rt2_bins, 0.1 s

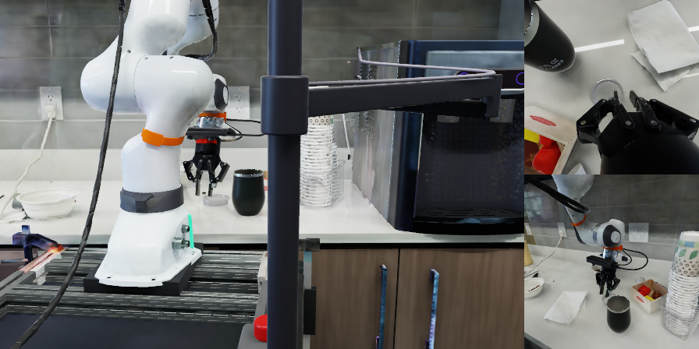R 464 -5 31, -36 3 -93, 8 100 0, 30. Camera -933 -298 374, 98 9 -20, 9 -100 0

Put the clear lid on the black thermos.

0 128 128 128 128 128 128 209
